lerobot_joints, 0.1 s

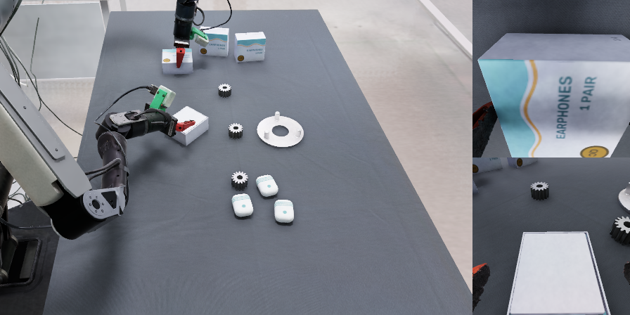R joints -10 144 -51 -113 -53 70, 358 -13 76, 67 64 -37, 69 -72 0, 99. L joints -20 127 -78 10 81 -49, 372 350 43, -18 0 -98, -4 -100 0, 99. Camera 369 -921 820, 12 70 -71, 99 -14 4
{"right_j1.pos": -10.2, "right_j2.pos": 143.9, "right_j3.pos": -51.2, "right_j4.pos": -113.3, "right_j5.pos": -53.0, "right_j6.pos": 69.8, "right_grip.pos": 100, "left_j1.pos": -19.5, "left_j2.pos": 127.2, "left_j3.pos": -78.3, "left_j4.pos": 10.3, "left_j5.pos": 81.3, "left_j6.pos": -48.7, "left_grip.pos": 99}

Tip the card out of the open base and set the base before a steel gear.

{"right_j1.pos": -13.3, "right_j2.pos": 144.7, "right_j3.pos": -56.7, "right_j4.pos": -125.7, "right_j5.pos": -47.2, "right_j6.pos": 77.3, "right_grip.pos": 100, "left_j1.pos": -25.5, "left_j2.pos": 124.6, "left_j3.pos": -73.6, "left_j4.pos": 7.3, "left_j5.pos": 84.1, "left_j6.pos": -50.0, "left_grip.pos": 100}
